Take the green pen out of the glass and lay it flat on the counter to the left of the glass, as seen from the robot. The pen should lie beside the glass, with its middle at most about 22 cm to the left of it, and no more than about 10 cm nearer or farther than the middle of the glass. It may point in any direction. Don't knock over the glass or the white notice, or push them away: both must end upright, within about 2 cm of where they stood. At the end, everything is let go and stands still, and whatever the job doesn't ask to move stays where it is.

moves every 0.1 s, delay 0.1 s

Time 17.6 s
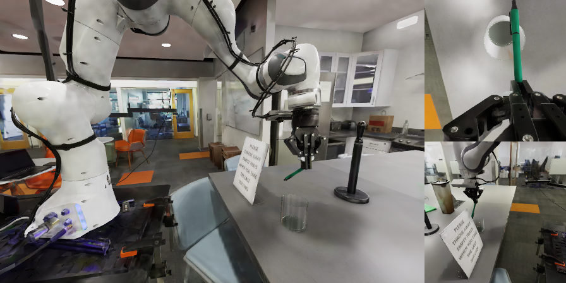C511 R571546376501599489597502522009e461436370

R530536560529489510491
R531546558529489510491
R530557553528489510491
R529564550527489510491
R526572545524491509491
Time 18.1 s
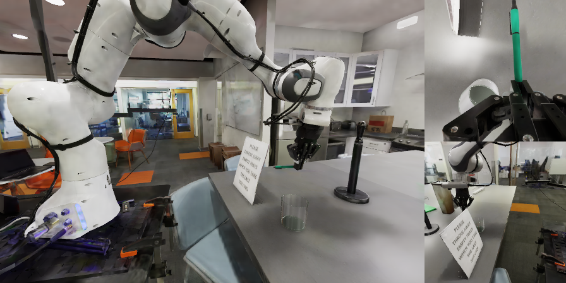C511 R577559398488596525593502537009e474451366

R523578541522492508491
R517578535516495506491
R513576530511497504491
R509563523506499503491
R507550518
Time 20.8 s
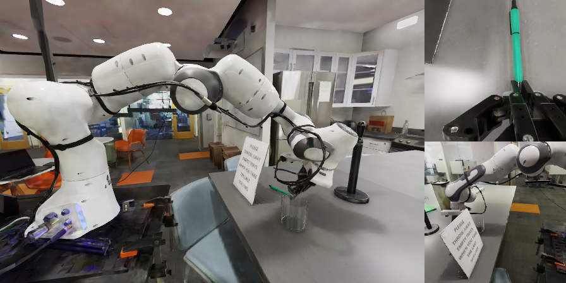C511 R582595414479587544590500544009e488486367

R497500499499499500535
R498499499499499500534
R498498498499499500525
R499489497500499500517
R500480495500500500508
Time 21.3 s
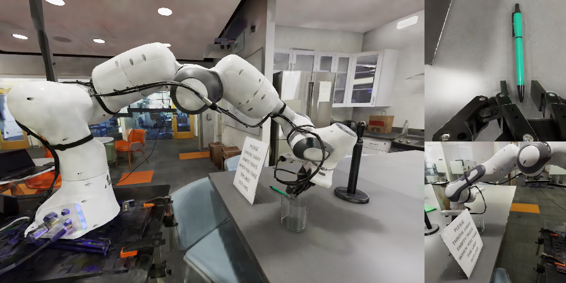C511 R581595414479587544590500544043e488485367

R499462496
R497447496
R495437498
R493433499
R491443499
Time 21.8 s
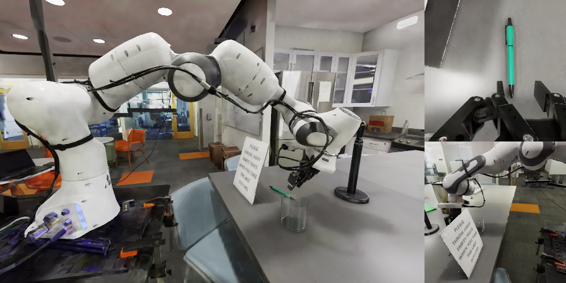C511 R583581414480588543590499544043e486478367

R491455499
R491474499
R492489499
R493497499
R495500499
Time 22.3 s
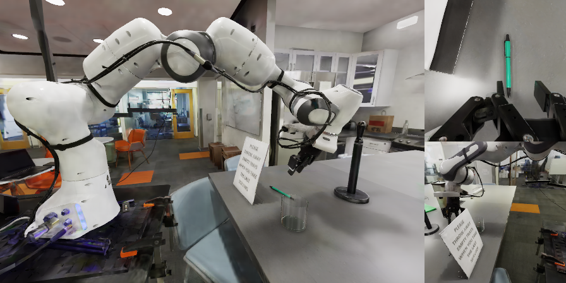C511 R582568414480588542590500544043e484468367

R497499499
R498497499
R499497499
R499497500
R498497501
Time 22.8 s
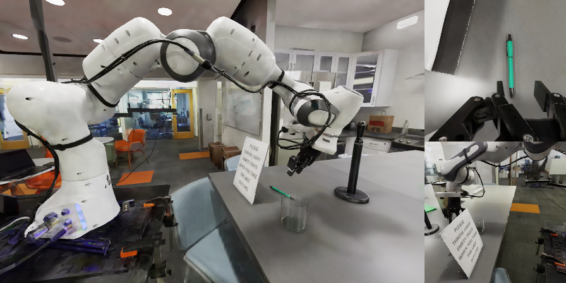C511 R581568413479588543590500543043e484468366

R498498502
R499499502
hold
hold
hold
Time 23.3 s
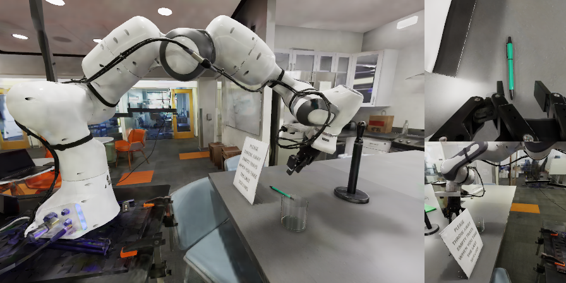C511 R581567414479587544590500543043e483468366

hold
hold
hold
hold
hold
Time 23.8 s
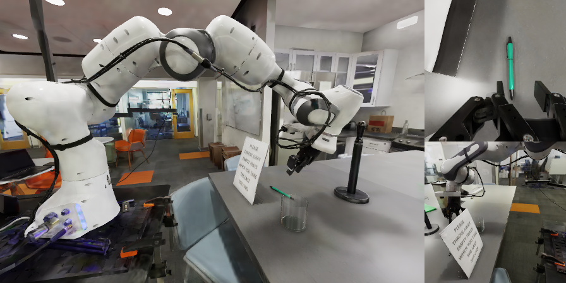C511 R581567414479587544590500544043e483468366

hold
hold
hold
hold
hold
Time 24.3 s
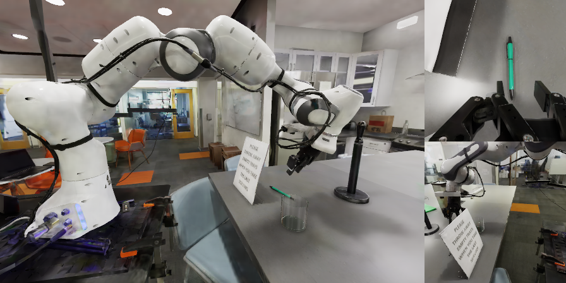C511 R581567414479587544590500544043e483468366

done
